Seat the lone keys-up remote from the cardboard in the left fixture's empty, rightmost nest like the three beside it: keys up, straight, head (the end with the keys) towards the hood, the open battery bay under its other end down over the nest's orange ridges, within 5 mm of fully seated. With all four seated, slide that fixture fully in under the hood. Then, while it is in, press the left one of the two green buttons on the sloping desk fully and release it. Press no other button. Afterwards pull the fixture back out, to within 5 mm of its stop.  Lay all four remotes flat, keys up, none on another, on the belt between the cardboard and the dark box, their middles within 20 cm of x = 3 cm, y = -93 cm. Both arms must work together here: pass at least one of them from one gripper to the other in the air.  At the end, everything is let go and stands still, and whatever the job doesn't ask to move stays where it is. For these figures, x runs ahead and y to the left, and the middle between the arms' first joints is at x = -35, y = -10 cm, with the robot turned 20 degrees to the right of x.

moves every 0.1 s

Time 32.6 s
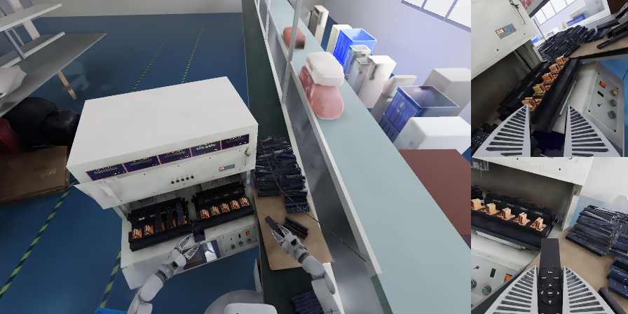C546 R555805396462542583586482548036e582762241 L435799378545530584568550446055e400740229

R560504522489529510490 L456503510491476488500
R562503523491528509490 L455502510491475488500
R562503521493527508490 L455502510492475488500
R563502521495526506490 L456502510492475488500
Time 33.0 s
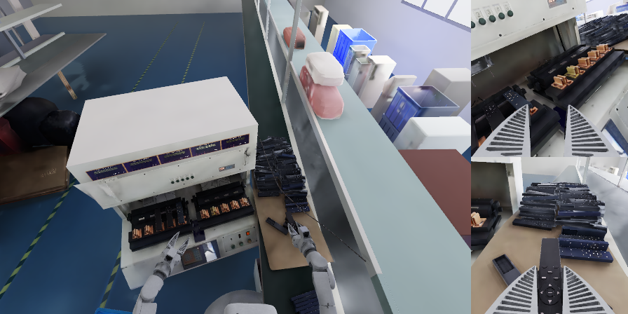C546 R582808403491550586599497512036e570765248 L418799383519536591589532468055e407743224

R562503520497524505490 L456501511492475488500
R563505519497523503490 L457499512492475488500
R564506518498523502490 L457499512492476488500
R565504518499522501490 L457498513492476488500
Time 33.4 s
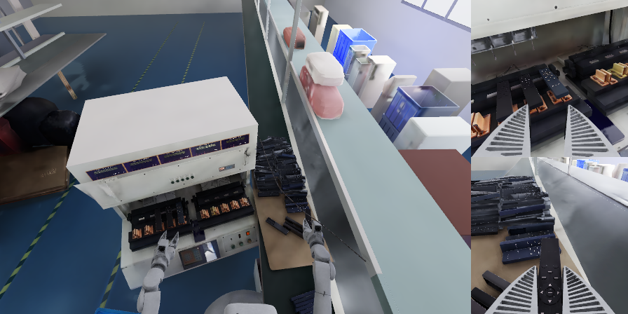C546 R609810409518553583598500479036e562766262 L400800388494546589599515499055e413750229

R564505517499522501490e489496540 L458498513493477488500
R564505517499522500490 L461498514494477488500
R559508518499518500490 L464502519495482491500
R555510519500514500490 L468505525496486492500
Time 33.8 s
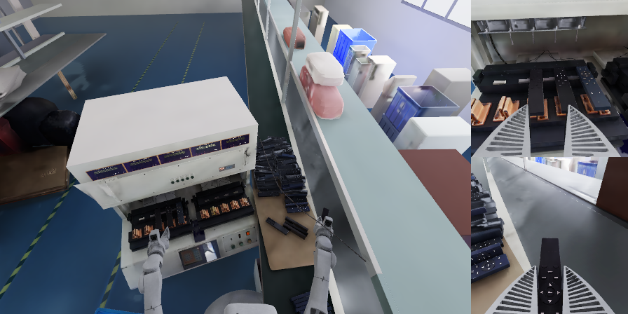C546 R635815414539555574588500453036e561764278 L383801395477556580597504526055e418758245

R547513517501509500490 L472508524498491495500
R540515516501505499490 L481509523499496497500
R529512511 L486508516
R521508508 L490504512
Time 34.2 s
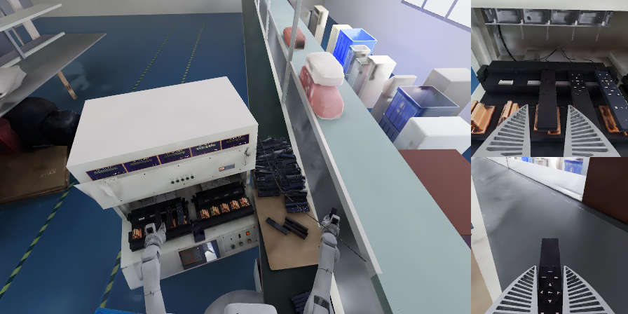C546 R648822418544555571585500447036e565761287 L376804402474558577595501532055e417760256

R512503504 L495502506
R506499502 L498500502
R503497501
R503498500
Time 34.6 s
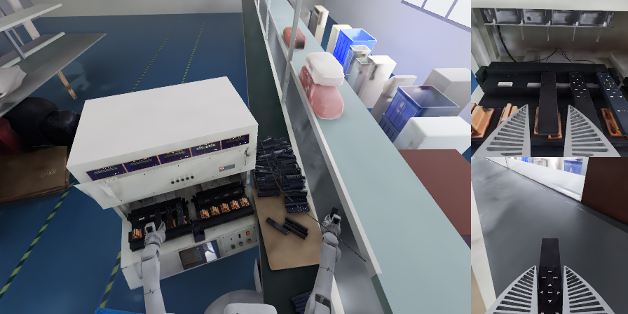C546 R650822419544555571585500447036e566760289 L376804404474558577595500531055e417759258

R503498500
R502498500
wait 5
R501505501 L497508507
R501510501 L495514514
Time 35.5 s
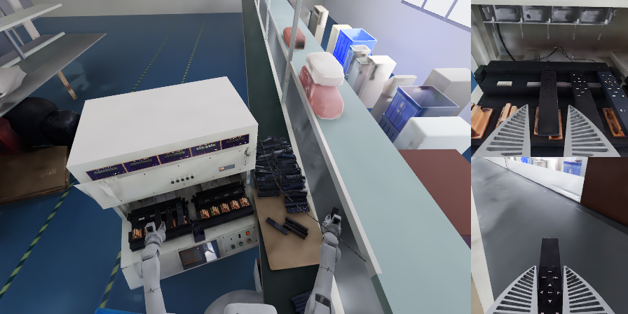C546 R650823419545554571585500447036e567760289 L375807405474559577595501531055e416759259

R500512500 L494515514
R501510500 L495515512
R500508500 L497510507501500500493
R500505500 L499504503501500500493
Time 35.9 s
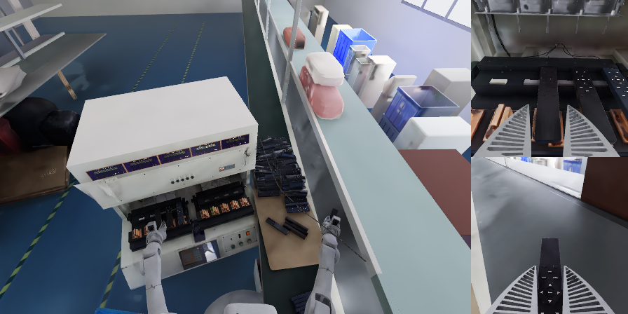C546 R651826419545554571585500447036e567760289 L374812409474558577595500531050e416759262

R500503500500499500514 L499501501501500501460
R500501500500499500511 L499501500500500500460
R500501499500500500511 L499502499500500500464
R499502499 L500502499500500500464
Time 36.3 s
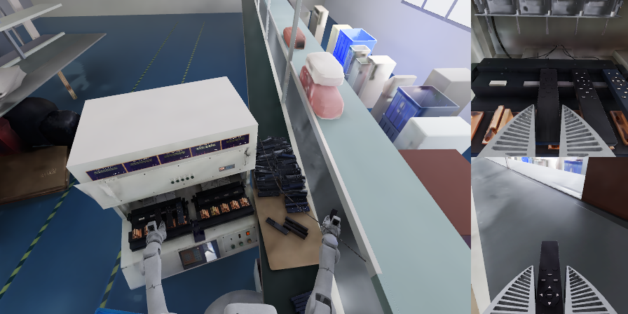C546 R651826419544554572585500448045e567760289 L374811409474558578595501531037e416759262

R499502499 L500501499500500500464
R500502499
hold
R497493495 L500496499
R495483492 L500492499
R482475485500497500500 L501484498
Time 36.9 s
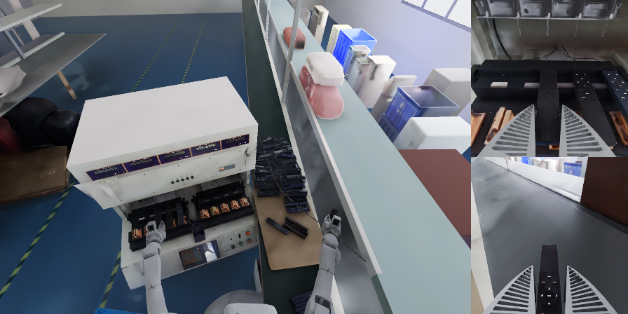C546 R649821417544553572585499448045e566761286 L374809409474557578595501531037e416759261

R471470481500494501500 L503478497
R451479481500487501505 L514476484
R436489483500482500505 L525477471501501500490
R432496482500481500506 L543488469503510504490
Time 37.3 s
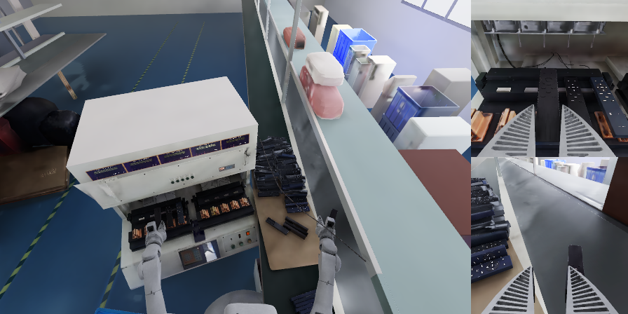C546 R629812412530552580594500465050e564765271 L380800402475555579596502529037e417759254

R433496482500480500505 L554496473505519508490
R432496482500480500506 L562503478507527512490
R433496483500480500505 L560507480509530515490
R433495483501480500506 L563509482509531516490
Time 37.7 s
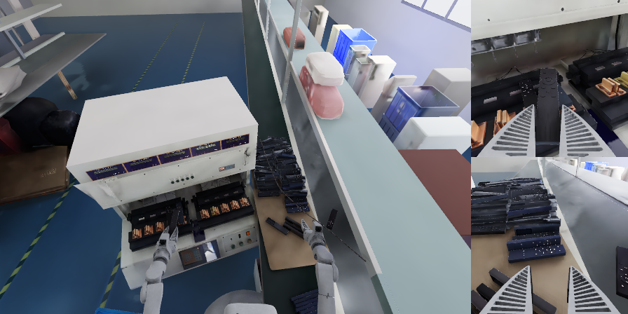C546 R601809407506551586600500492056e567766256 L405799394499543591598517493037e412751234

R433494482502479499500 L564510481509531516490
R433494481503478498505 L564508483510532516490
R434494479504477496500 L564507484510532516490
R435494476506475494500 L565506485510532516490
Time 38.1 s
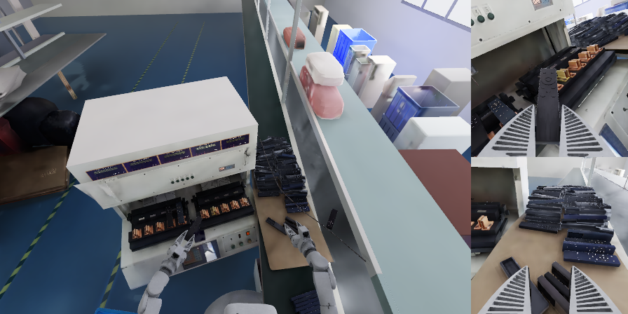C546 R573806401481547586597496524061e574765245 L432803386532533589580541456037e404744232

R437495474507475493500 L564504486510532516490
R437496471509473492500 L563502488511532515490
R438496470511472491500 L563501490511532515490
R441498467513471489505 L562500491511532515490
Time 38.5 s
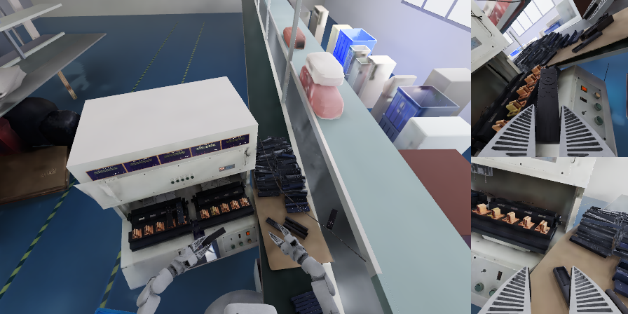C546 R547803391454539579580479557062e583761238 L458807378563531571543562434037e397743244

R442498465514471488505 L559498492512531515490
R445498464515471488500 L548497495511526512490
R447498465516471488500 L539496497509521510490
R449496467517471488500 L530497499507516508490
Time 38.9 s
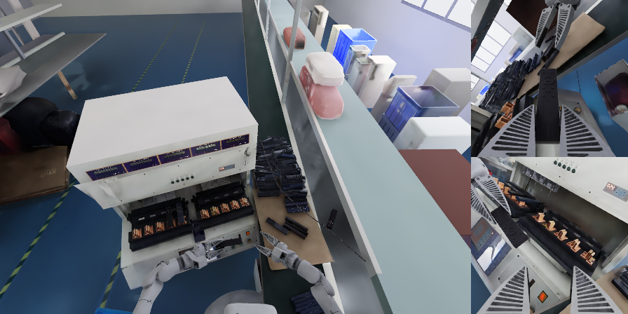C546 R523803377430534563546454576064e591759240 L478808373579535550509574434037e395743259

R449495468517471488500 L525497499505513506490
R451498478516475488500 L513496502503507503490
R452501487516478489500 L503496503502502501490
R457504501515485492500 L500499501
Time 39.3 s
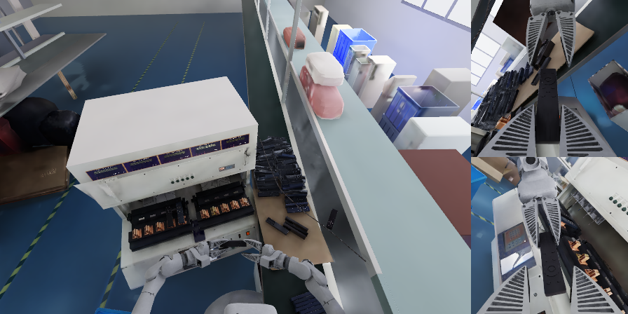C546 R502804368418536544510433573064e593759250 L482808373582537545501577436037e395743264

R462506512514490493500
R471504515510495496500 L501498501
R480500514507497498500 L501498501
R490500508504499499500
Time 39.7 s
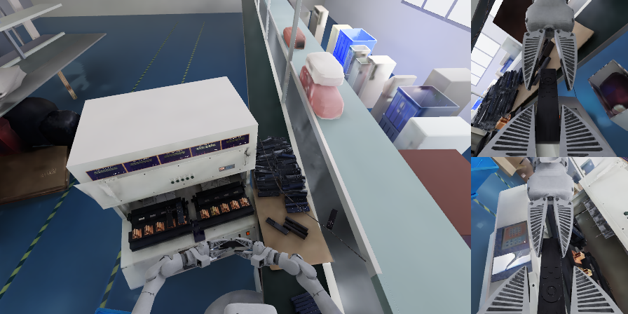C546 R492807372417536542500424565064e588762258 L482808373582537545500577436037e395743264

R497498504
hold
hold
hold
R500501501500500500483
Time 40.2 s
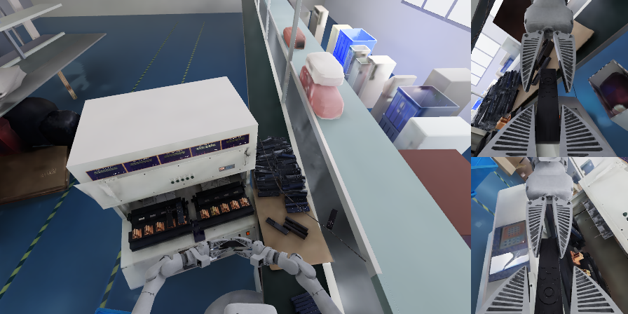C546 R492807373417536543500423564060e588762258 L482808373582537545500577436037e395743264

R500503502500500500483
R500502501500499500460
R500501500500499500460
R500500500500500500465
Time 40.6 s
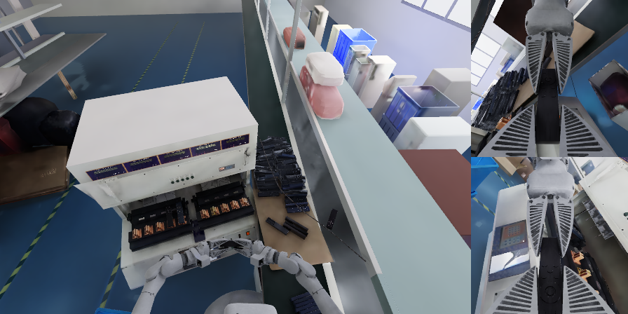C546 R492807373417536542500423564036e588762259 L482808373582536545501577436037e395743264

R500500500499500500465
R500500500499500500465
L500500500500500500520
L500500500500500500520
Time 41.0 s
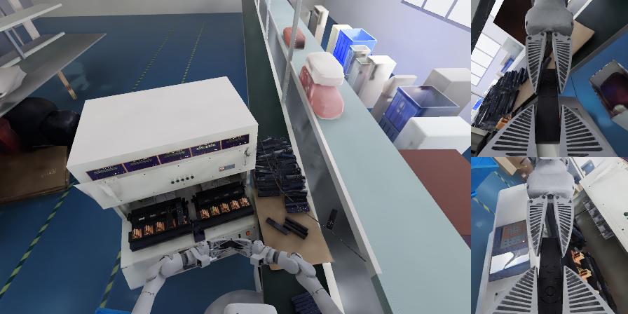C546 R492807373417536542499423564036e588762259 L482808373582536545501577436044e394743264

R510499500 L495497496500500500519
R520498501 L491494493500500500505
R539498505497505502490 L481490486
R554499508494510504490 L474486480499498499500
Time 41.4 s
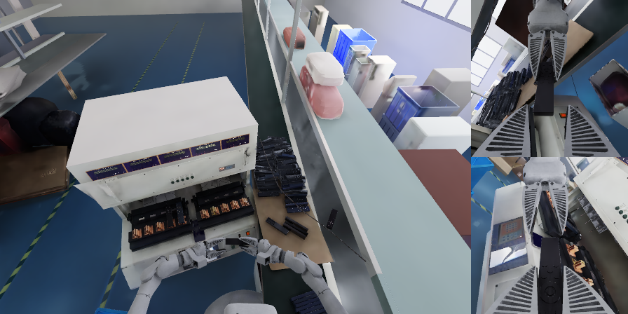C546 R503805375418535545505425566036e591760257 L477803371581536546501578437056e392740261

R556502513488517508490 L468488483496493497500
R552504518484523512490 L466492487494488494500
R549505519482527513490 L465499500492482491500
R547505519482528513490 L466503507491478489500
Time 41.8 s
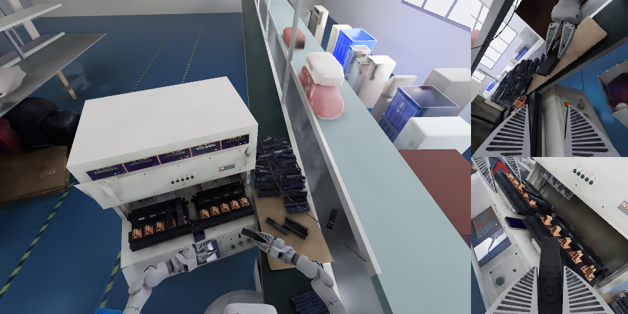C546 R525804384430533564540443572036e593759247 L463799370575533558519573434056e390736249

R546505519482527514490 L465505511491476488500
R547504520481527514490 L464504513491475488500
R552504520482528514490 L464504513491475488500
R555504520483529513490 L463504513491475487500
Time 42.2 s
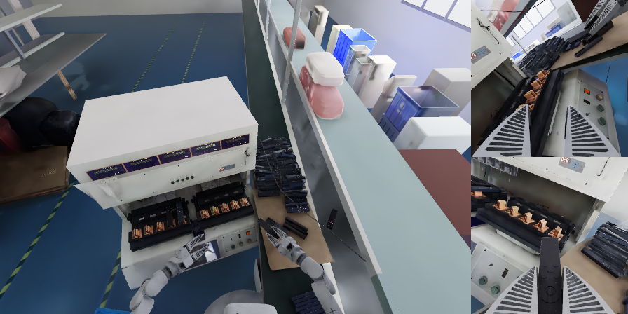C546 R546805392452538579576472559036e586760240 L450799377557530577552560439056e395737237

R560505518485530512490 L462504513491475487500
R564504518487530512490 L462503513491474487500
R566506514489528511490 L463503513491475487500
R567504514490527509490 L463504513491475487500
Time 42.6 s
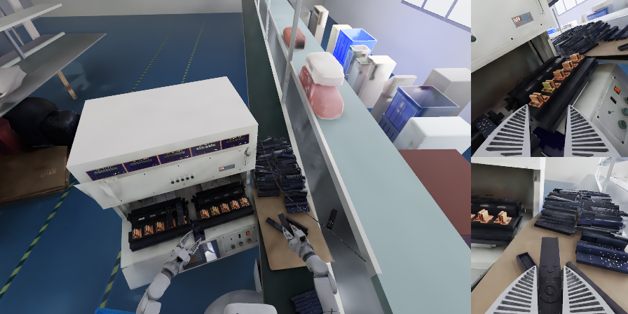C546 R573807398480547586596493526036e576763242 L435798384533532589579542455056e402741228

R567504512493525506490 L462504513491475488500
R567503511495524505490 L462503513491475487500
R567505507497523504490 L463501514491475487500
R568506506497522503490 L464501514492475488500
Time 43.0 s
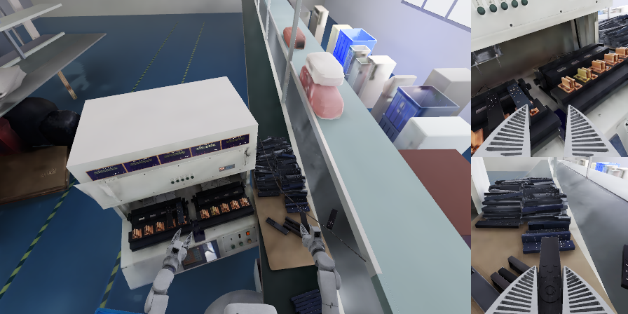C546 R602809401507552585600500492036e569766250 L420799390507540591595524482056e410748228

R568507504498521502490 L465500515492475488500
R568506505499521501490 L466500515492476487500
R568507504498520500490 L468499516493477487500
R569507504498520500490 L469500516493478488500
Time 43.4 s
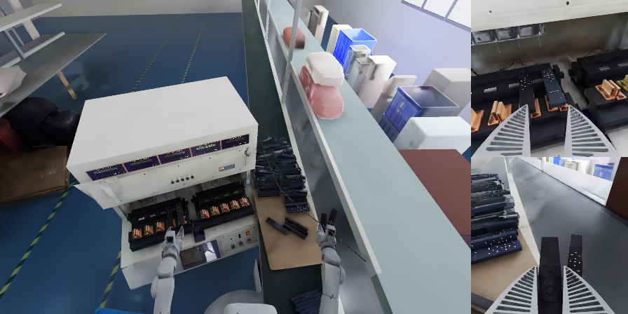C546 R630812401530555578593500464036e565766262 L405799396483551584599509514056e420758240

R566509507499518500490 L472503521494482489500
R560512509499515501490 L473506526496486491500
R551515511500509500490 L478511525498492494500
R543517513500505499490 L485512523499496497500
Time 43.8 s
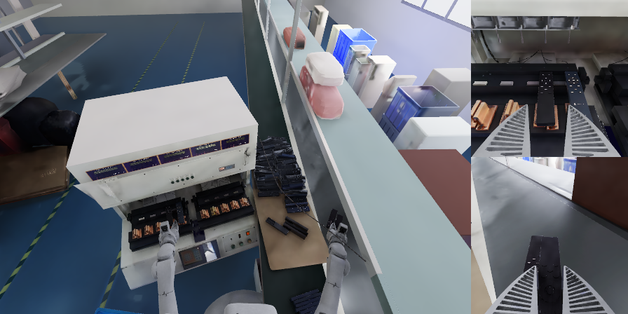C546 R652819403543556571586500448036e567764275 L395802405474557578595501531056e425763257

R532514510 L490511516
R523509508 L492506512
R513503504 L495504506
R506500501 L498502502
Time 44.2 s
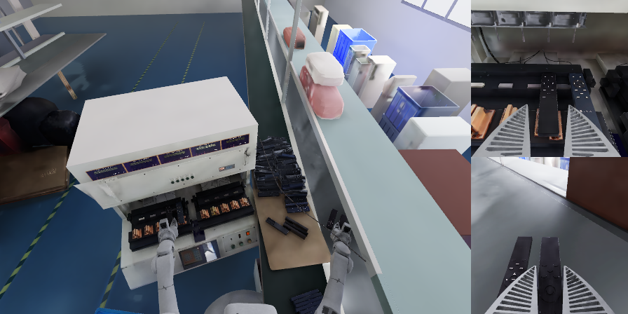C546 R659822405544556570585500447036e571763279 L392804409474557578595501532056e424763261

R503498500
R503499500 L501502500
R503499500 L501502500
R503499500
R502499500
hold
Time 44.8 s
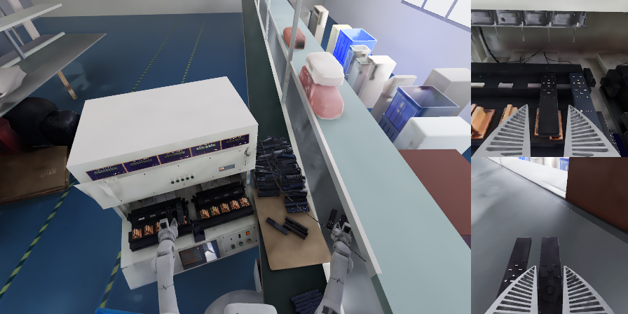C546 R660822405544556570585499447036e572763279 L392804409474557578595501532056e424763262

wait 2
R500505499 L498507507
R500510499 L495514514
R500512499 L495516514
R499511500 L496516511
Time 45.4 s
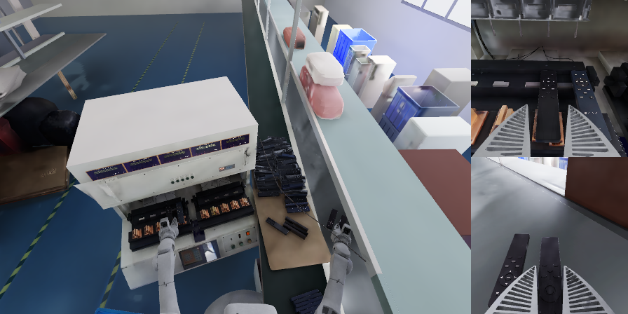C546 R661825405544556570585499447036e572763280 L391810413474557578595501532056e424762264

R499507501 L498511506500500500492
R498505501 L499505502500500500492
R498502501501499501514 L499501501500500500460
R498501501501499501512 L499500500500500500460
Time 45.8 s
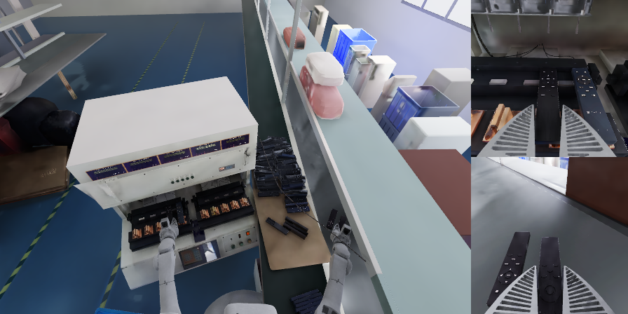C546 R660826405544556571585500447040e572763280 L390812414474558578595500532038e423762266

R499501500500500500511 L500500500500500500463
R499502499 L500500500500500500463
R499502499 L500500500500500500463
R498502499
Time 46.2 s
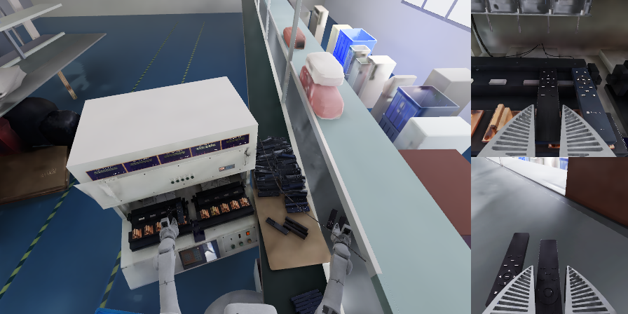C546 R661826405544555571585500447045e572763280 L390812415474558578595500531038e423762266

R498502499
R496492495 L500495500
R494482492 L500491500
R482473487500497500500 L501484498
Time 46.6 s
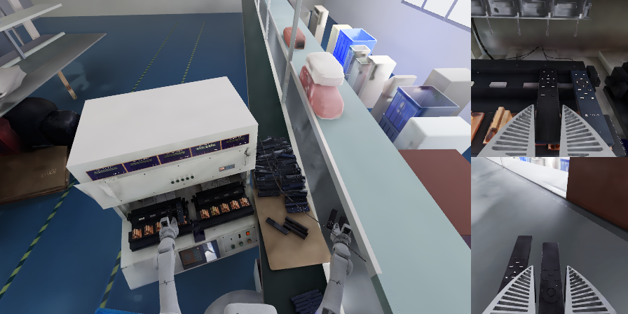C546 R658821404543555571585500448045e571763276 L391809415474557578595500531038e424762265

R470469484500494500500 L502479496
R450478487501488500505 L513476483
R434489492501483500505 L525477470500501500490
R429495493500481500506 L540490466502510504490
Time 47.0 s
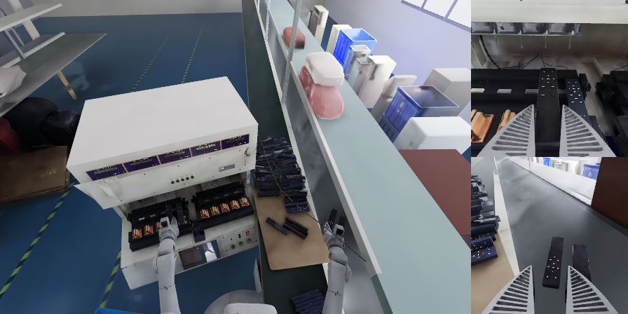C546 R636812402529554579594501465049e568766263 L396799408475555579596502529038e424762259

R432495493500482500505 L548499470505519508490
R431494494501482500506 L551505473507526512490
R431494494501481499500 L550509475508529515490
R431492495502481499506 L552511476509531516490
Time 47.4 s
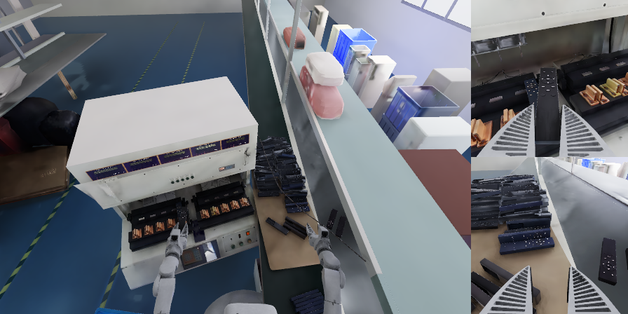C546 R607810401507553585600501491056e570766252 L418799399499542591598516494038e414754238

R431492495502481499500 L553513476509532517490
R431492493503480498505 L554512477509532517490
R432491491504479497500 L554510478509532516490
R434492486506477495500 L554508479509532515490
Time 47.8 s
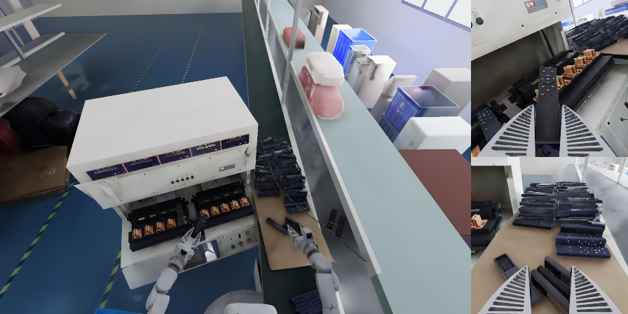C546 R577806399483549586598499520060e574764244 L440802390532532589580541456038e403745235

R434493483508475493500 L554507480510532516490
R436494479510474491505 L553506482511532516490
R437496476511473490505 L552504484511532515490
R438496471513471489500 L550502485510531515490
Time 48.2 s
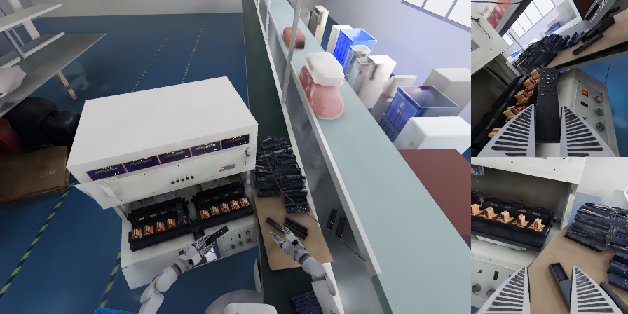C546 R549803392456540581583482554064e582761238 L462806380563531571543562435038e395742247

R440496468514470488500 L549500487511530515490
R444497465516470487500 L540499490510526512490
R446497465517470487500 L532498494508521510490
R447496466517470487500 L524498496506516508490
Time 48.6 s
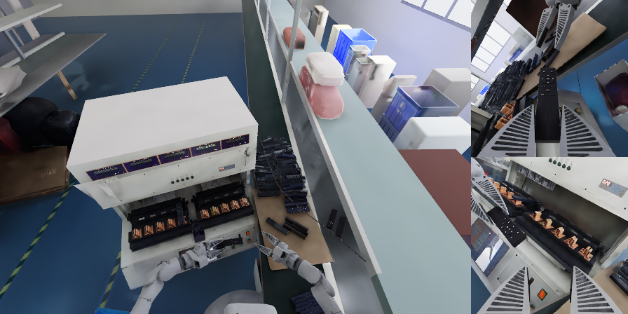C546 R524803377432535564549456576064e591758239 L478808374579535550509574434038e393740261

R448494468518470487500 L521497497505513506490
R450496476518473488500 L511497500503507503490
R450499483518476488500 L503497502
R455503499516483490500
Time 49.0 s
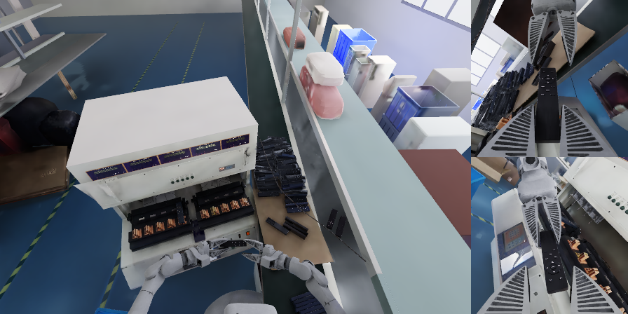C546 R503804367418536544511433574064e593759249 L482807373582536545501577436038e393740266

R460506512515489493500
R471504516511494496500
R480501514508497498500
R490500509504499499500
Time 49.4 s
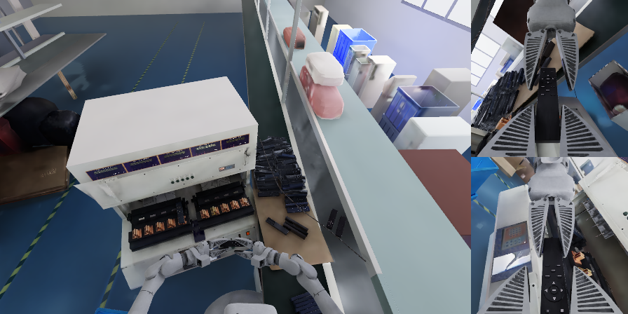C546 R492807372417536542500424565064e589762258 L482807373582537544500577436038e393740266

R496499504
R500499502
hold
hold
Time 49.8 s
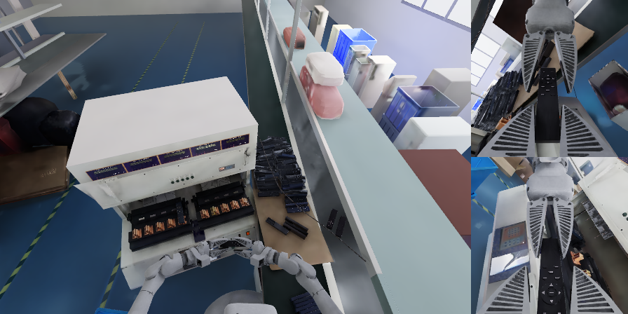C546 R492807372417535542500424565064e588762258 L482807373582537544500577436038e393740266

R500499501500500499483
R500499502499499498483
R500499502500499499460
R500498502500500500460
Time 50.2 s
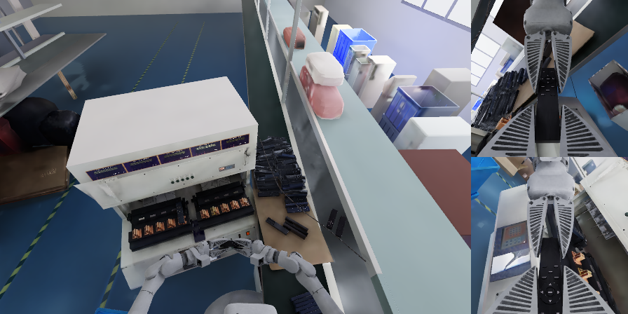C546 R492807373417537541499424565036e588762259 L482807373582537544500577436038e393740266

R500499500500500500465
R500499500500500500465
R500499500500500500465
L500500500500500500519
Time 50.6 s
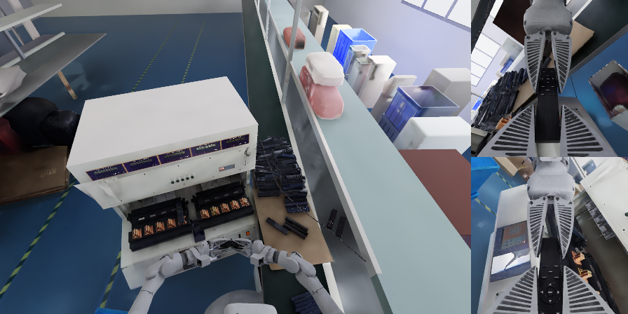C546 R492807373417537541499424565036e588762259 L482807373582536544500577436038e393740266

L500500500500500500519
R510498501 L496497496500500500518
R520498501 L492495493
R539499505497505502490 L484489487
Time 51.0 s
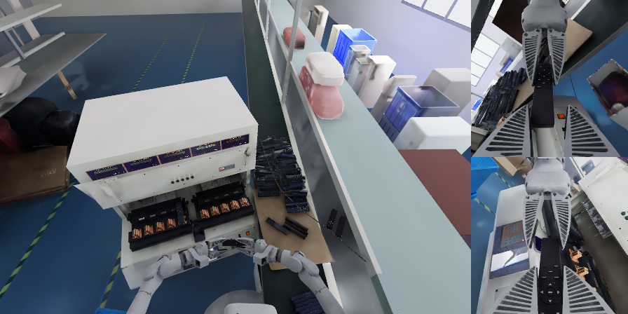C546 R497805374417536542500424565036e591761258 L480806372582537545500577436055e391738264

R553500507494509504490 L478485482500499499500
R555503512489517508490 L474486484498494497500
R551504516485523511490 L474488488496490495500
R548507518482526513490 L474495499494485492500
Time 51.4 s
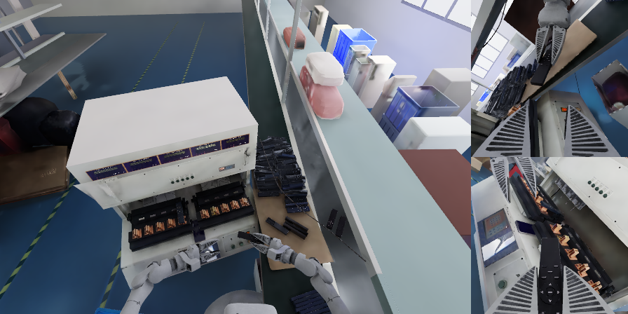C546 R519803381425533558528437572036e594759250 L469800368579535551509576435055e388733255

R545507518482526513490 L476500507493482491500
R546506519482527513490 L475501513492479489500
R546505519482527513490 L475500515492477488500
R549505518483528513490 L474501516492476488500
